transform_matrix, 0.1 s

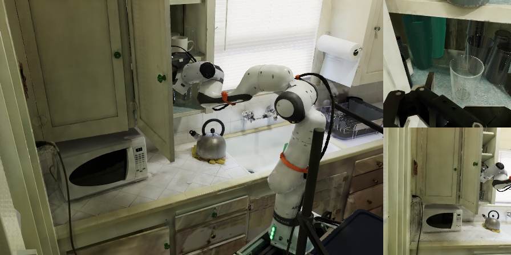R 677 124 601, 94 -8 -35, -9 -100 -1, 88. Camera -649 1148 1142, 67 -60 -43, -67 -74 0
matrix: 0.344 -0.086 0.935 0.677 -0.040 -0.996 -0.077 0.124 0.938 -0.011 -0.346 0.601; gripper: 0.088

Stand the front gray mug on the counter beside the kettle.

matrix: 0.341 -0.028 0.940 0.686 -0.009 -1.000 -0.027 0.133 0.940 0.001 -0.341 0.683
